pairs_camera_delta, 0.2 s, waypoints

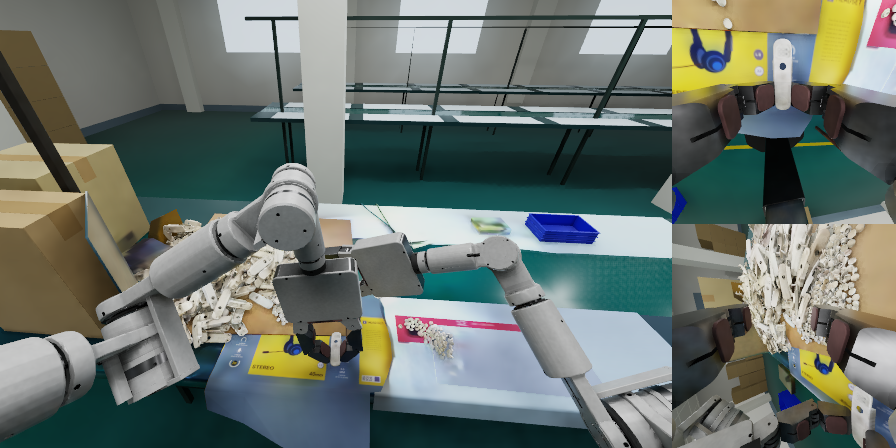R -57 144 761, -82 20 53, 43 83 35, 101. L 0 312 651, 13 83 54, 99 -8 -12, 18. Base. Camera 662, 0 -83 -55

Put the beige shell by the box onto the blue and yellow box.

R: position x=+0 y=+0 z=+0 | L: position x=+9 y=+5 z=-3 rotation rx=-0.1 ry=+1.1 rz=+0.6 grip=-1 | base forward=+0 left=+0 turn_left=+0.0
